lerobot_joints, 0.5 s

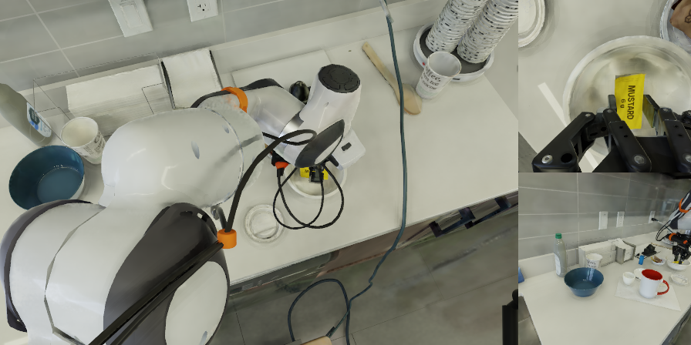R joints 8 32 -51 -116 32 133 55, 452 -386 50, -3 -1 -100, 91 -42 -2, 33. Camera 134 -143 846, 40 -13 -91, -30 -95 0
{"j1.pos": 7.9, "j2.pos": 32.1, "j3.pos": -50.6, "j4.pos": -115.7, "j5.pos": 31.8, "j6.pos": 132.8, "j7.pos": 54.8, "grip.pos": 39}

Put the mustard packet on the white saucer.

{"j1.pos": 27.7, "j2.pos": 14.2, "j3.pos": -56.5, "j4.pos": -127.3, "j5.pos": 16.6, "j6.pos": 134.7, "j7.pos": 60.7, "grip.pos": 23}
